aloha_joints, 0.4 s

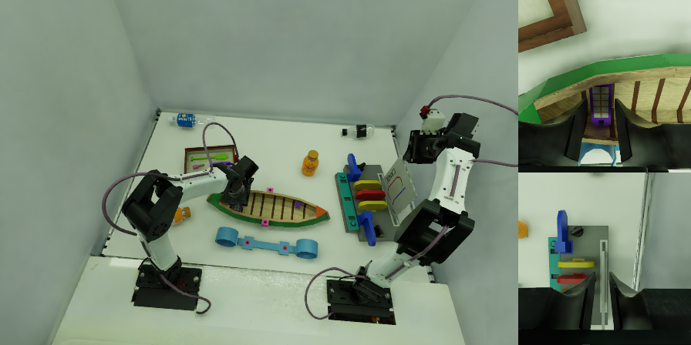R joints -27 95 95 -50 -22 -24, 395 -449 242, 69 7 -72, 9 -100 0, 18. L joints -37 97 60 -35 -12 -31, 275 116 44, 36 -3 -93, -8 -100 0, 37. Camera -195 21 944, 56 2 -83, 7 -100 2
[-0.653, 1.690, 1.042, -0.605, -0.203, -0.538, 0.42, -0.476, 1.661, 1.652, -0.877, -0.387, -0.426, 0.20]

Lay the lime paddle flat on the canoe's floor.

[-0.622, 1.633, 1.213, -0.820, -0.178, -0.449, 0.42, -0.476, 1.661, 1.652, -0.877, -0.387, -0.426, 0.21]
